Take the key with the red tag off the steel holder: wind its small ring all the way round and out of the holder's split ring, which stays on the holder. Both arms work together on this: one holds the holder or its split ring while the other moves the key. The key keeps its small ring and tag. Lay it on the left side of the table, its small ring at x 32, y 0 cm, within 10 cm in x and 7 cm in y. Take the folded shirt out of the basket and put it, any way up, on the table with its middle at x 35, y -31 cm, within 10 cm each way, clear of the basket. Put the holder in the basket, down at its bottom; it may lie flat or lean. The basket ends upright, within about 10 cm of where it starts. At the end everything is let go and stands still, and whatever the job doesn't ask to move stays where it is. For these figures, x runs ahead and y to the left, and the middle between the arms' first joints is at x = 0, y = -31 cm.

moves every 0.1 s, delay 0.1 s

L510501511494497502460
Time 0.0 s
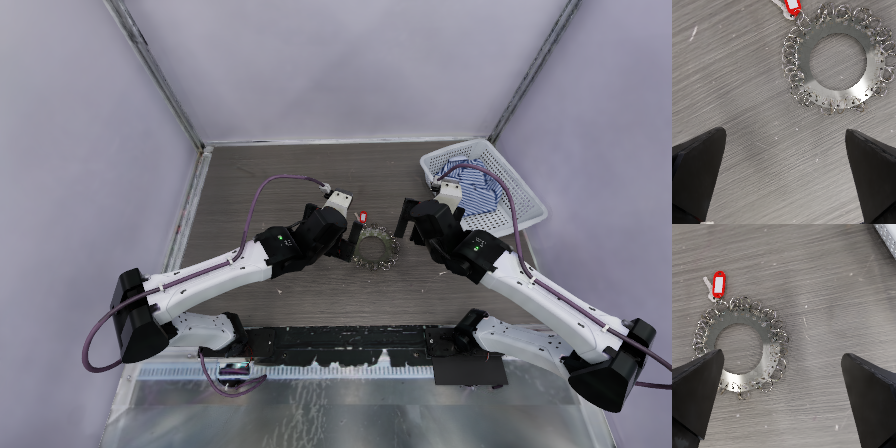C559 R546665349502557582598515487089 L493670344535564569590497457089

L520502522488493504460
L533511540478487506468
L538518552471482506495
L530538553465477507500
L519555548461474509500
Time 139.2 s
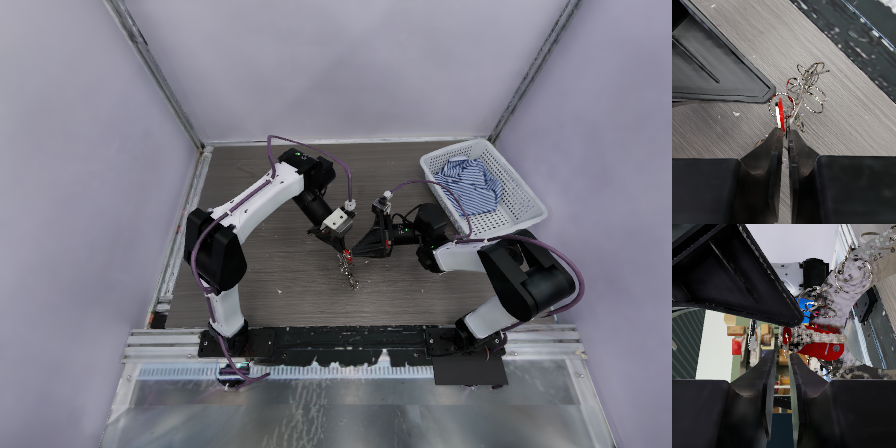C559 R504665330400500499500600500011 L500668331560556443431499428006

R502505497497538500500 L498499498
R502511500495540499500 L499499498
R504518504492542497500 L499498497
R505523508490544496500 L499498497
R508527511490545495500 L499498498
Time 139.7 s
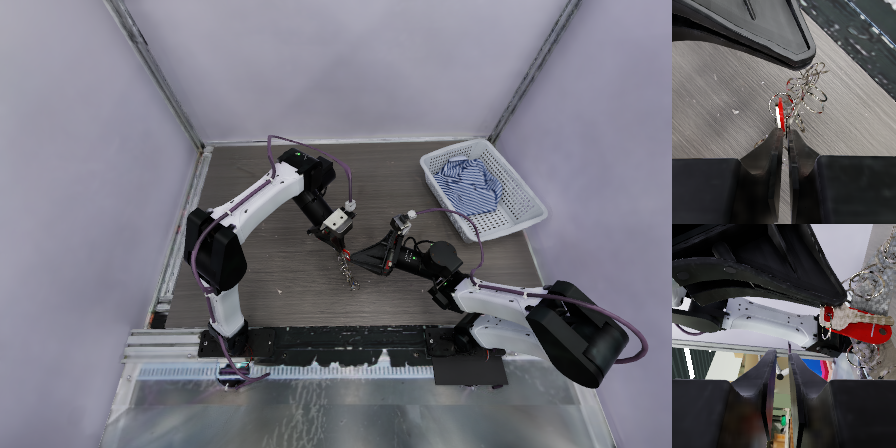C559 R503659324408492538494600506011 L500668331559557443431499428006

R510533514489547494500 L499498498
R512536516490549492500 L499498498
R516535519492539491500 L499498498
R519531521494529491500 L499499498
R519520522497519494500 L500499498
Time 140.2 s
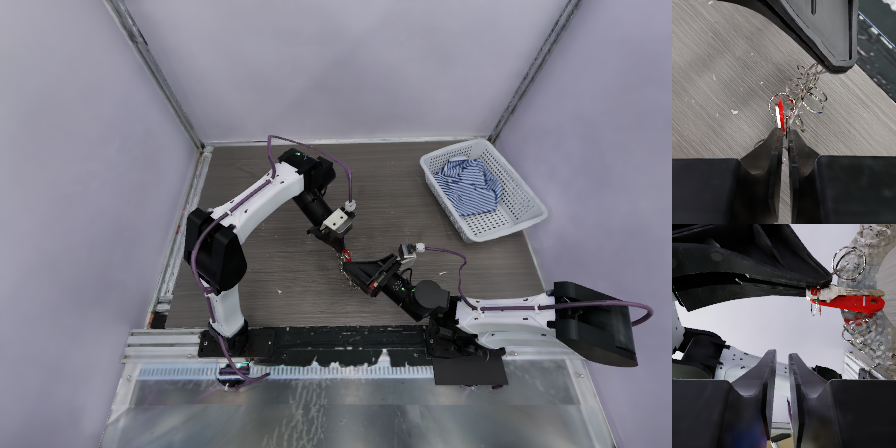C559 R500662322430497572496600501011 L500668331559557443431499428006

R513517513498510495500
R507517506498504495500
R504516503498502495500
R503516501498501495500
R501516499498499495500
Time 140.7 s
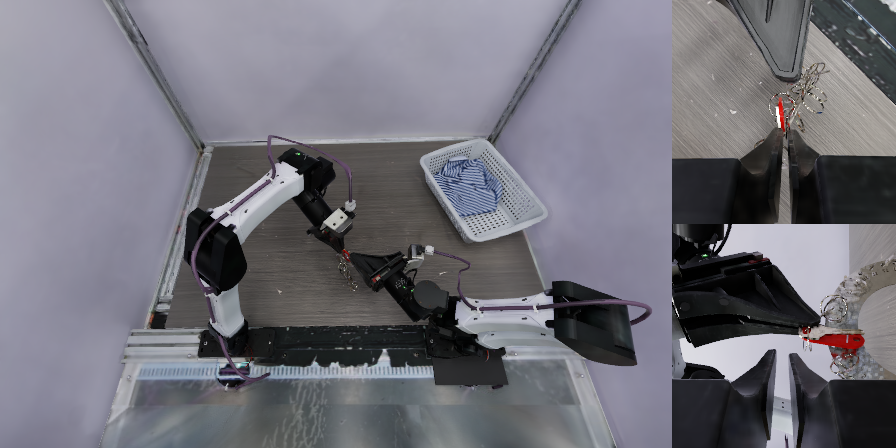C559 R504662327441498581497600500011 L500668331559557443431498428006

R501515498499499496500
R500512498499499496500
R499507497
R499499498
R499497498
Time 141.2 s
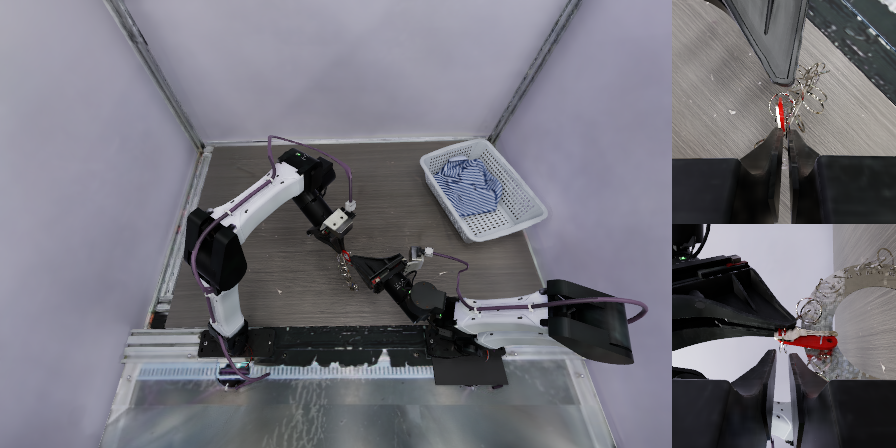C559 R505667327441502581502600499011 L500668330559557442431498428006

R499497498
R499497498
R500497499
R500498500
hold
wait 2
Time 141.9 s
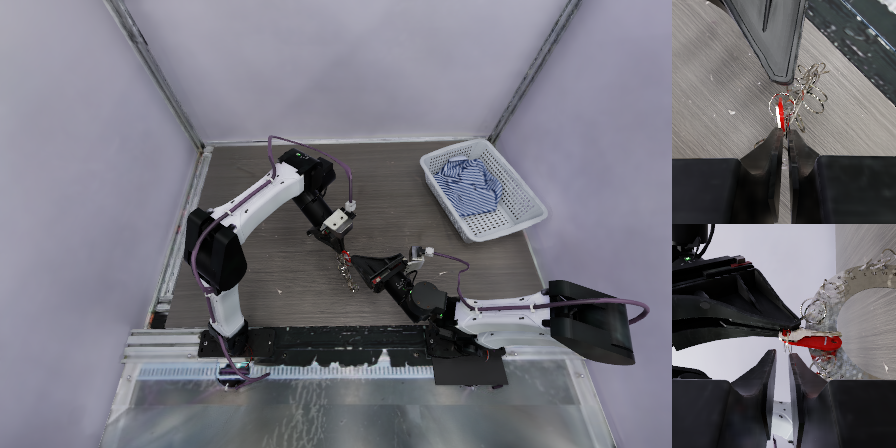C559 R505666327441501581501600499011 L500668330559557442431498428006

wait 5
R498502499
R497503499
R496503500
R496500502
R496495503
R496493504501500503500
R496492503501499503500
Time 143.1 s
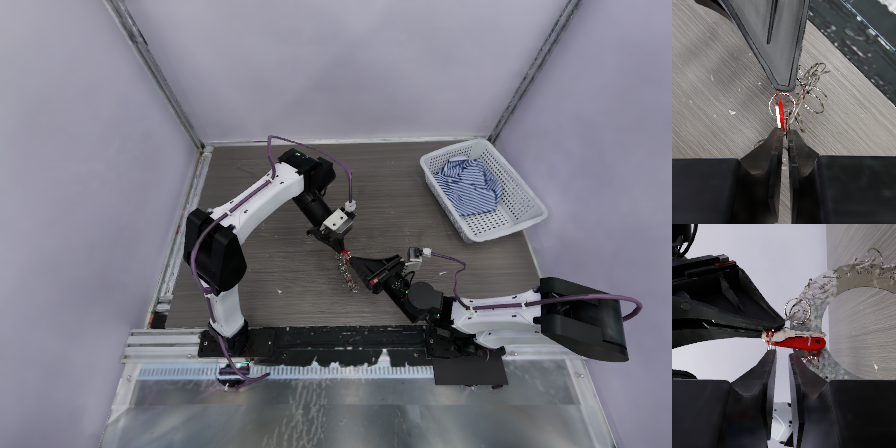C559 R504669327441504581504600498011 L500668330559557442431498428006

R496492503501499503500
R497492502501499503500
R497491502501500503500
R497491501501500503500
R497492501501500503500
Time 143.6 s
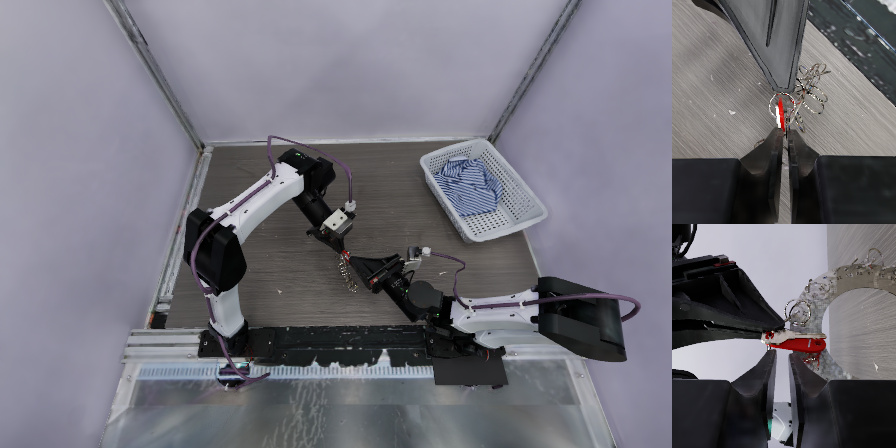C559 R504669327441504580503600498011 L499668330559557442431498428006

R497492501501500503500
R497492501501500503500
R498491501
R498491501
R498492501
R499492500
R500492498
R502492497
R502492496
R503492497
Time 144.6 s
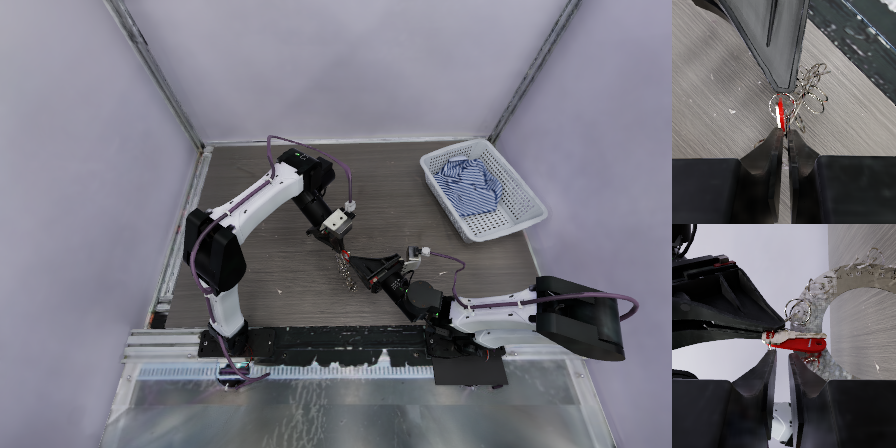C559 R504668327440503580502600498011 L499668330559557443431498428006

R503496497
R503503497
R503504497
R503504497
R503504497
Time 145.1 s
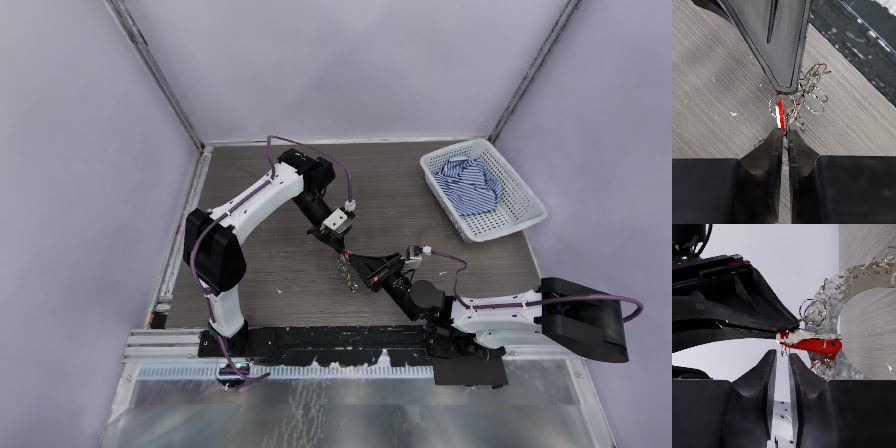C559 R504666327440500580500600499011 L500668330559556442431499428006

R503504497
R503505498 L499501501
R502505499 L498502501
R502505499 L498502502
R502505499 L498502502
